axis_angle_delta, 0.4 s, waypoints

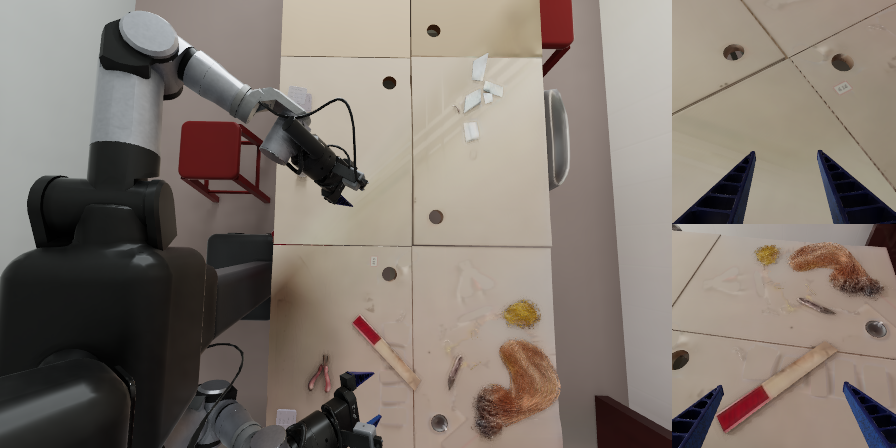R 442 -212 236, 80 14 -59, 18 -98 1, 103. L 392 311 178, 63 -37 -68, -51 -86 0, 55. Camera 339 168 914, 0 8 -100, 100 2 0

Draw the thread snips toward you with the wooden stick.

left position: -0.2 1.0 0.4; rotation: -0.20 0.08 0.98 0.6; gripper: 5.6
